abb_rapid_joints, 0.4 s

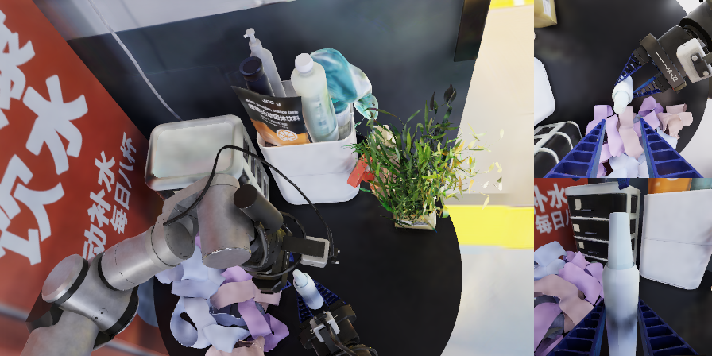R joints 3 -31 41 -98 -34 -16 -108, 368 -52 128, 82 57 -8, 57 -82 1, 38. L joints -78 24 -46 -87 70 100 110, 370 -39 253, 0 -20 -98, -100 5 -1, 45. Camera 158 -219 1063, 44 26 -86, 11 -96 -24
T_ROB_R: MoveAbsJ [3.1,-31.1,40.6,-97.7,-34.5,-16.1,-108.2], vmax, fine, tool0;
T_ROB_R: g_MoveTo 38.5;
T_ROB_L: MoveAbsJ [-78.0,23.8,-45.8,-87.2,70.3,100.3,110.2], vmax, fine, tool0;
T_ROB_L: g_MoveTo 44.7;

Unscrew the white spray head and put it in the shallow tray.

T_ROB_R: MoveAbsJ [0.1,-27.4,44.5,-86.4,-32.6,-27.8,-106.8], vmax, fine, tool0;
T_ROB_R: g_MoveTo 0.0;
T_ROB_L: MoveAbsJ [-86.2,22.2,-55.8,-80.2,75.5,98.0,114.9], vmax, fine, tool0;
T_ROB_L: g_MoveTo 43.5;
